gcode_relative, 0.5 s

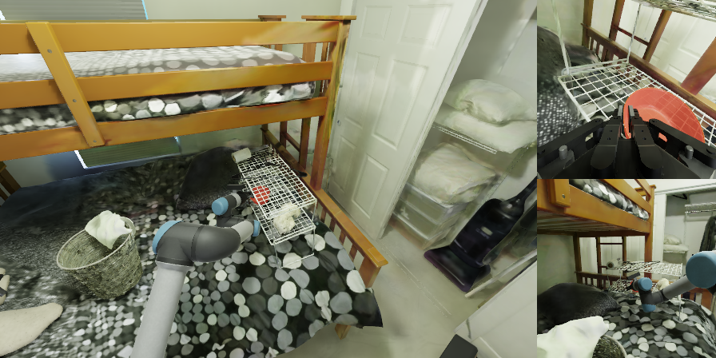R 852 353 223, 93 0 -38, 12 -95 30, 7. Camera 29 -232 1075, 70 40 -60, 49 -87 0

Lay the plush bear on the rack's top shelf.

G91 G1 X-0.6 Y0.0 Z0.7 A-0.1 B-0.1 C0.3 S34.7
